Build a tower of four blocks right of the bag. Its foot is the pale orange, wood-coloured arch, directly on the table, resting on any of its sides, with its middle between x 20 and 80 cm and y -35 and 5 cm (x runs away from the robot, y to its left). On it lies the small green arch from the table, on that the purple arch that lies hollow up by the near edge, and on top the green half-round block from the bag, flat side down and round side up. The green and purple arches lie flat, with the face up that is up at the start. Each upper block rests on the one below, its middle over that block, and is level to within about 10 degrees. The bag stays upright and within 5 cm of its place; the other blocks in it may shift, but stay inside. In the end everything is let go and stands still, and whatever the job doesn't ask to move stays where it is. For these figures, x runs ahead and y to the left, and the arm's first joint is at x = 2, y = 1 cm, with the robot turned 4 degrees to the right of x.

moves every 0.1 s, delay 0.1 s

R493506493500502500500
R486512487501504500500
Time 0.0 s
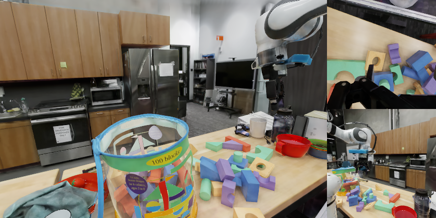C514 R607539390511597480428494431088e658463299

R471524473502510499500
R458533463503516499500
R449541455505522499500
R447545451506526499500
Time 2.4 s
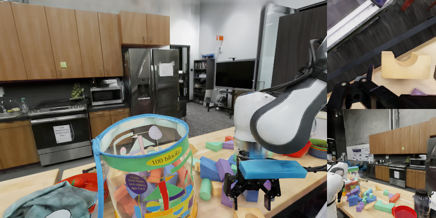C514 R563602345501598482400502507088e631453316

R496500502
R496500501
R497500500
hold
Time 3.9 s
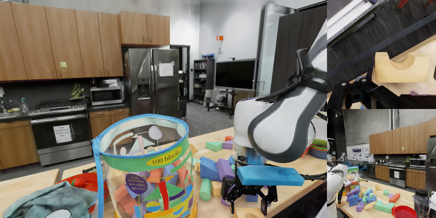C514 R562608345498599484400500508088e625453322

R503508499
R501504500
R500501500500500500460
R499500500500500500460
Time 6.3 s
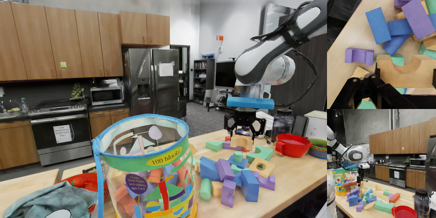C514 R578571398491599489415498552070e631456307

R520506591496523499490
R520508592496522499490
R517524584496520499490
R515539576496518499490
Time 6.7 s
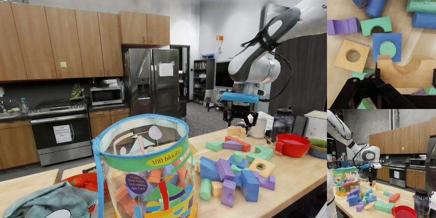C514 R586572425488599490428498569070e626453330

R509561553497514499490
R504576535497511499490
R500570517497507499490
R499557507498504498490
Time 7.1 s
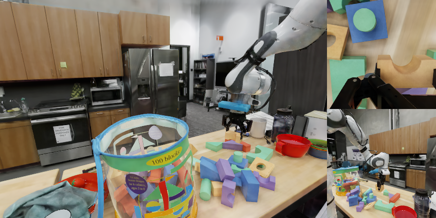C514 R589591438486598490436499577070e626455352

R499532505499502498490
R500513504
R500501504
R501496503
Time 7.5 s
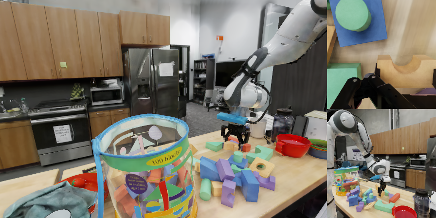C514 R589601438485598488437500578070e627458363

R502495501
R502496500500502497490
R502497499
R501497498
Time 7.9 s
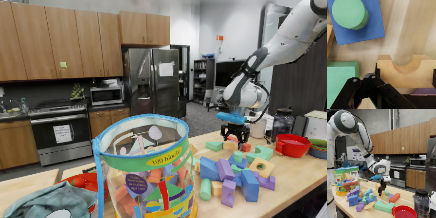C514 R589600439486598489438500579070e627458363

R500497497
R500497497
R501497497
R502498497
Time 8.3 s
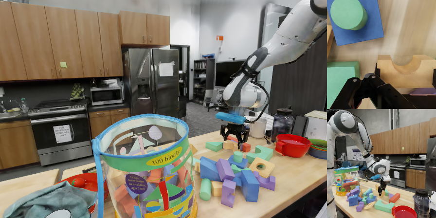C514 R589600440487599490439500579070e626458363

R502499497
R502500497
R501500498
R501500498
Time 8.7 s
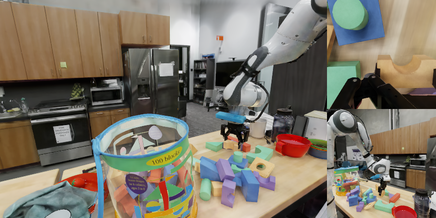C514 R589599439487599489439501579070e626458362

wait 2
R500508499
R500516499499500501490
R500524499
R499530502
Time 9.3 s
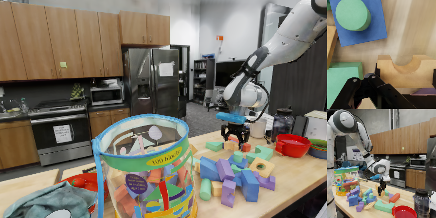C514 R590601437487598487439502579070e626458363

R498529504
R497525506
R497519507
R497513508
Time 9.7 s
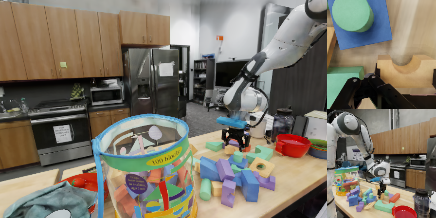C514 R590606437487598486439503579070e626460367

R496510508
R496509508
R496508508
R496509508
R497509508
R497509508
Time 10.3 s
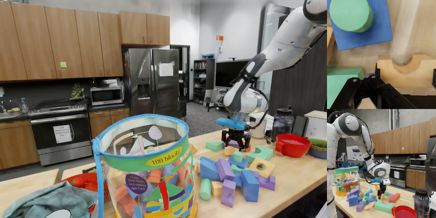C514 R590607437487598487439503579070e626460368

R497508506502499501518
R498506505501499501518
R498503504500499501518
R499501503500499501512
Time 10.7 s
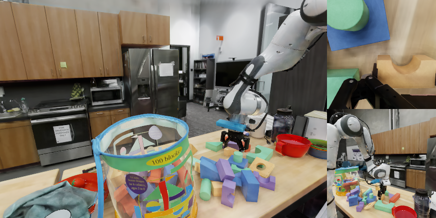C514 R589610438487598488439501579085e626461370

R499495503
R499491501
R500488499
R500485497
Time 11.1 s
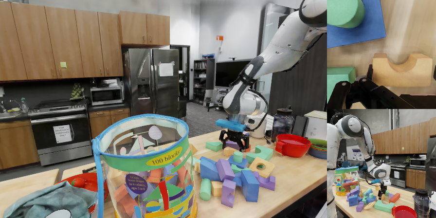C514 R589609440486598489438500579088e626462371

R501482496
R501480494
R502470491
R502461489498500499500
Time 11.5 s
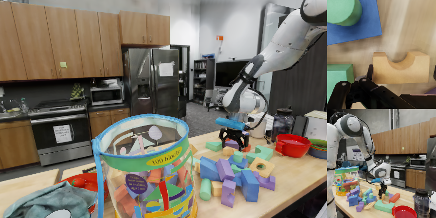C514 R589607441486598490438500578088e626460368

R504450476497498495460
R505443463496496492460
R509446441495492487460
R513454423495490483465
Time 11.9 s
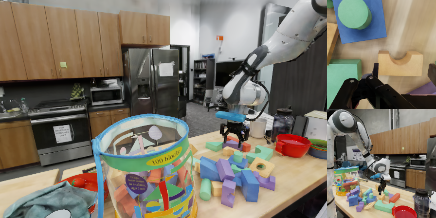C514 R589594436491599486433505575066e626456357

R518462408495489479474
R522467401495488477484
R525469401494488477493
R528470404495488477500
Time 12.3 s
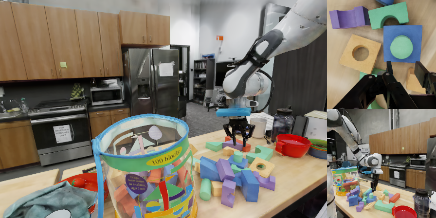C514 R589585412512597478425523562040e625453338

R530483416496491480500
R531496426497493482500
R532517444499496486500
R532532459499498489500
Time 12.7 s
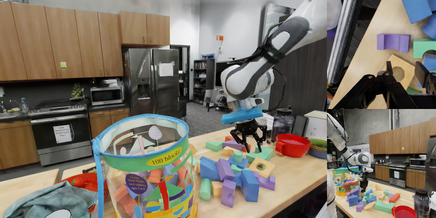C514 R593582390529592476423538552040e626453323

R529537473500500493500
R524539483501501495500
R518533488501502497500
R514528491501502497500
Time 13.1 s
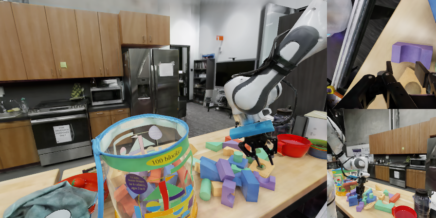C514 R599592384534591475424542550040e625453323

R511518494501503497500
R509511496501503497500
R508506498501503497500
R508503499502502498500
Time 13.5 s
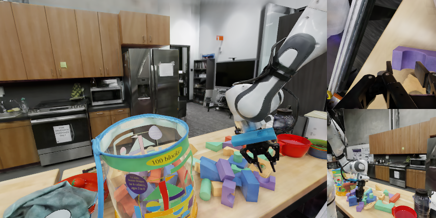C514 R600596383534591475424542549040e624452327

R508502499502502498500
R508502499502502498500
R508502498502502498500
R507501499
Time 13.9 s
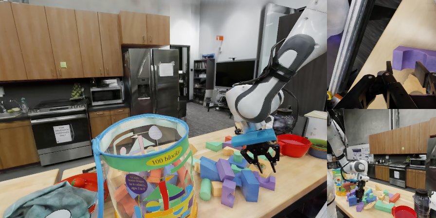C514 R601597383534590475425543551040e624452327

R505500499
R503498500
R501498501
R500498501
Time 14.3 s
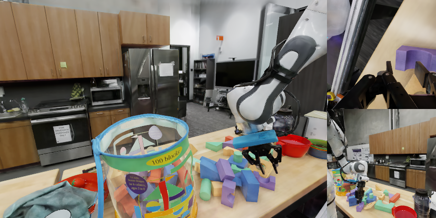C514 R602597382535590475426543552040e623453326

hold
hold
hold
hold
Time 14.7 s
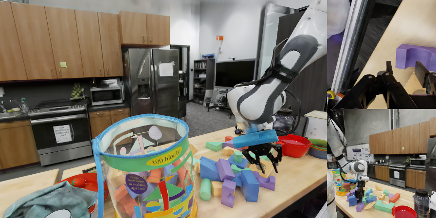C514 R602597383535591476426542552040e624453326

hold
R501506498
R502511497
R503516496
R503519496
R505518495
R507517494
